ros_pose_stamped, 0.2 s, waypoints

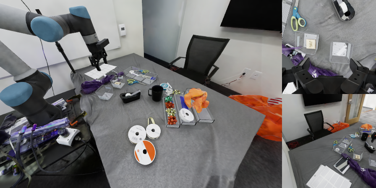R 438 -3 254, 7 3 -100, -76 -64 -7, 85. Camera 311 -657 537, 40 62 -67, 81 -58 -6
pose: {position: {x: 0.4384, y: -0.0025, z: 0.2537}, orientation: {x: -0.906, y: 0.421, z: -0.028, w: 0.027}}
gripper: {position: 0.0850}

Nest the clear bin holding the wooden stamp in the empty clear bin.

pose: {position: {x: 0.4758, y: 0.0174, z: 0.1751}, orientation: {x: -0.891, y: 0.451, z: -0.027, w: 0.039}}
